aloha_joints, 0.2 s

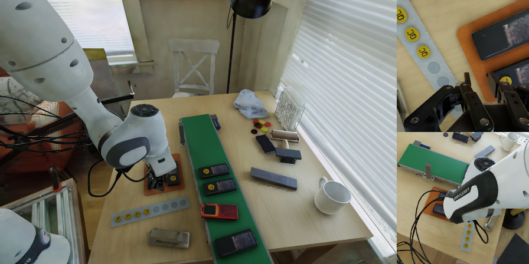R joints 8 13 0 -156 -1 168 54, 389 55 50, -1 0 -100, 70 72 -1, 33. Camera 303 -359 679, 38 63 -68, 85 -53 -2
[0.136, 0.225, -0.006, -2.720, -0.024, 2.932, 0.948, 0.37]

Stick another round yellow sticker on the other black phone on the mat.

[0.105, 0.106, -0.028, -2.881, -0.035, 2.986, 0.906, 0.37]
